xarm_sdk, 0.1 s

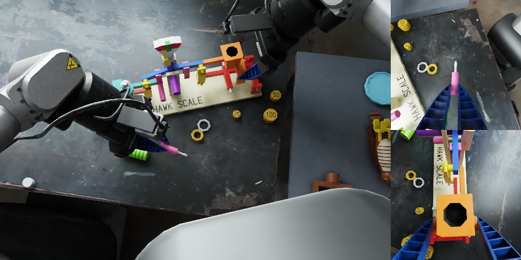R 482 -174 85, 1 50 -86, 100 -1 0, 68. L 343 28 74, -35 -54 -77, -84 54 0, 11. Camera 126 7 869, 28 -7 -96, -23 -97 0
right.set_servo_cartesian([482.4, -173.9, 85.3, 179.7, -30.2, 89.5])
right.set_gripper_position(565)
left.set_servo_cartesian([343.1, 27.7, 74.2, 179.7, -40.0, -122.7])
left.set_gripper_position(92)

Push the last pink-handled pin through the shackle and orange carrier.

right.set_servo_cartesian([480.1, -173.1, 81.2, 179.7, -30.2, 88.5])
right.set_gripper_position(226)
left.set_servo_cartesian([343.1, 27.8, 74.0, 179.6, -40.0, -122.7])
left.set_gripper_position(0)
